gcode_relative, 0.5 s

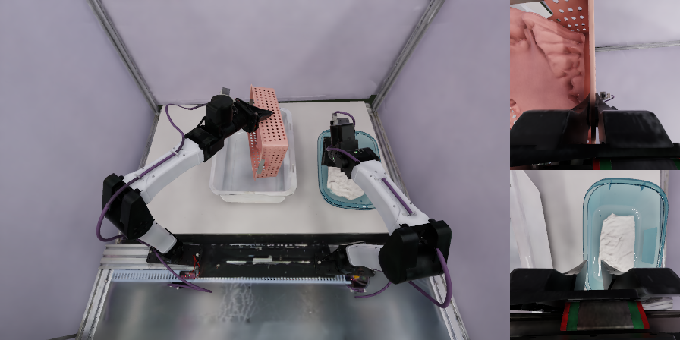R 346 -256 166, 67 -7 -74, -5 -100 5, 31. L 409 -16 329, 77 -59 -23, 8 -27 96, 4. Camera -106 -24 859, 49 6 -87, 6 -100 -3

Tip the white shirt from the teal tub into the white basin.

T1 G91 G1 X0.4 Y-0.1 Z-0.1 A-0.2 B-0.1 C0.1 S30.6
T2 G91 G1 X-3.3 Y54.2 Z7.9 A-30.0 B-8.4 C4.4 S0.0
